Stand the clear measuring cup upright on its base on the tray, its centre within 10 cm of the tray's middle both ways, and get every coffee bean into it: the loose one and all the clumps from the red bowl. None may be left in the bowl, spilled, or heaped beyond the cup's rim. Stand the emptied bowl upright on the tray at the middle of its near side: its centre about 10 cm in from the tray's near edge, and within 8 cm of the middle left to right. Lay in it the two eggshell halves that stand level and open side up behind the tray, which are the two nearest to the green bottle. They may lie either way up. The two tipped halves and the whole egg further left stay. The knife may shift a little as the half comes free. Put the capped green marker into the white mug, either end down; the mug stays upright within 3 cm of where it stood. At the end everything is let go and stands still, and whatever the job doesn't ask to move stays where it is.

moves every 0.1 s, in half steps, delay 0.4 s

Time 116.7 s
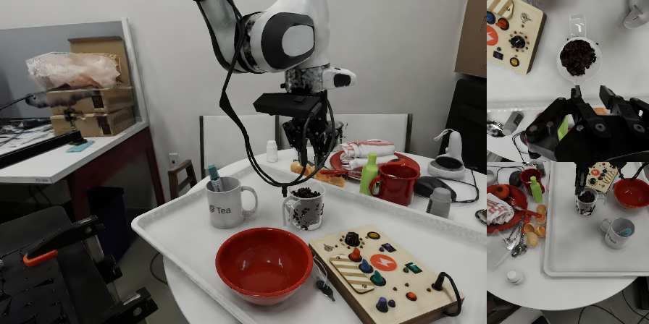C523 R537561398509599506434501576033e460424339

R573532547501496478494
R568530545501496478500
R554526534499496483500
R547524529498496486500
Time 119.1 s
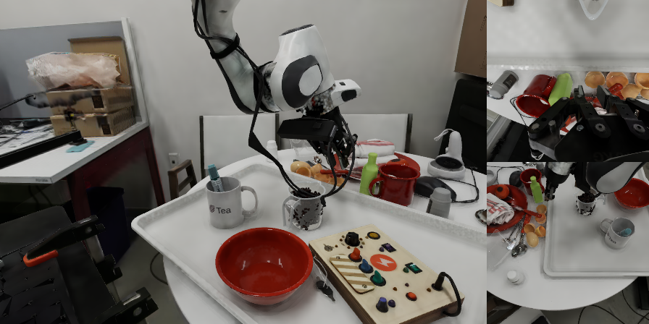C523 R558571415533593513435513575025e464444350

R496498497
R496498497
R496498497
R496498497
R506522508
R516544519
R526570523
R535592528
R535590523
R536580521
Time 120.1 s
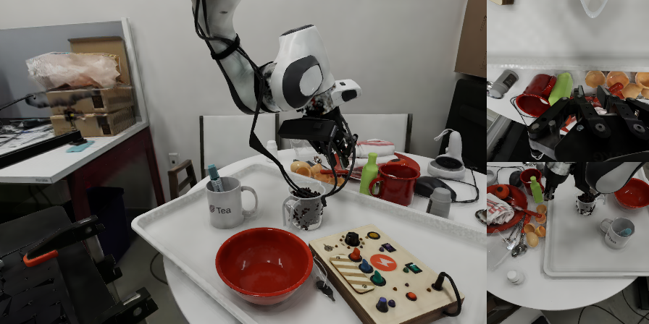C523 R558572416533593513435513575025e464447351

R530558517
R526540517
R515522513
R506512508
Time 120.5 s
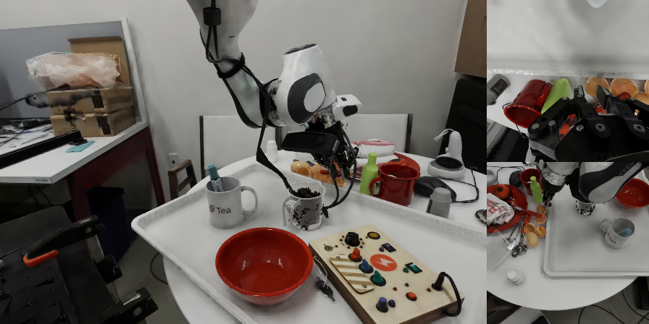C523 R561583418533594512435514574025e466456352

R503508505
R502506504
R502506504
R503506505
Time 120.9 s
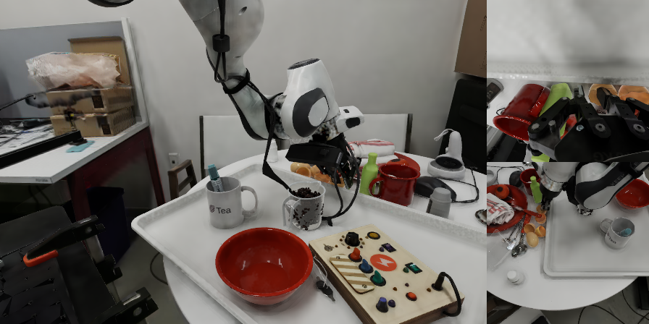C523 R563588418534593512435514574025e467463352

R503506505504500503476
R503506505504500503476
R502506504504500503479
R501504502502500504488
R500504500501498502493
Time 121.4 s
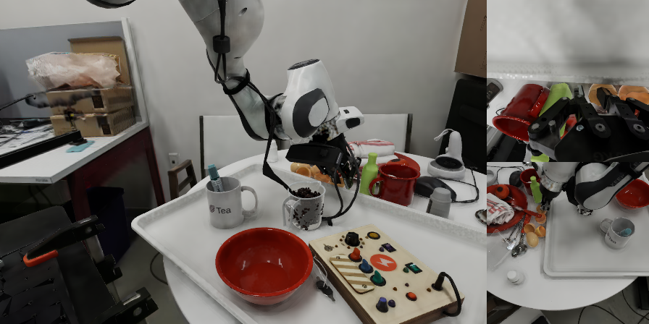C523 R563588419534593512435514574022e467463352

R500504500501498502494
R497488495500498500494
R497474488
R480436481
